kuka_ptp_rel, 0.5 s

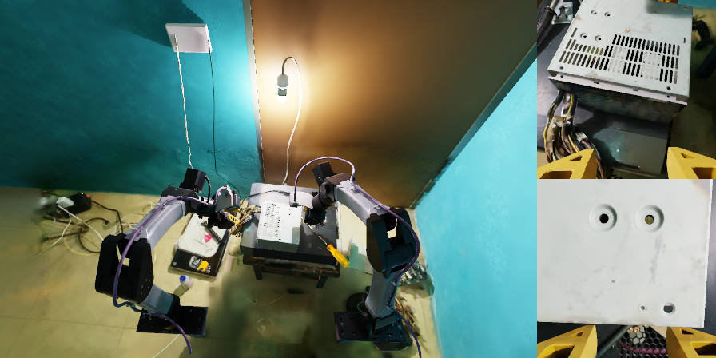R joints 20 112 82 -51 -22 -64, 350 -117 76, 0 40 -92, 100 -6 -2, 33. L joints -11 91 62 -41 50 62, 299 125 156, 7 -79 -61, -99 -12 3, 33. Camera -112 8 999, 55 1 -83, 3 -100 1

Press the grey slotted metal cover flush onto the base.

R: PTP_REL {A1 4.65, A2 0.31, A3 2.55, A4 -5.57, A5 8.13, A6 3.93}
R: GRIP(34.5)
L: PTP_REL {A1 -1.99, A2 9.86, A3 -1.01, A4 8.42, A5 0.74, A6 3.39}
L: GRIP(33.6)
